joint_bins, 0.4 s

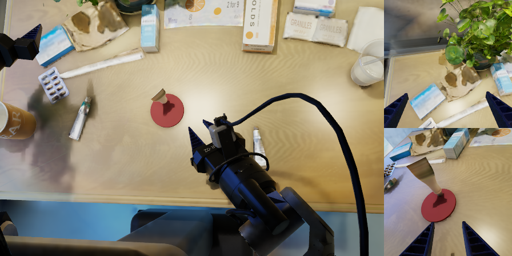R joints 17 -46 37 -112 -14 1 -65, 259 -115 79, 69 57 -44, 47 -82 -32, 37. L joints -8 9 8 -138 14 84 93, 436 229 264, 80 -10 -59, -13 -99 -1, 103. Camera 154 -207 846, 13 13 -98, 1 -99 -13

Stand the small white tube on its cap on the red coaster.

130 106 121 116 90 139 164 94 128 128 128 128 128 128 128 255
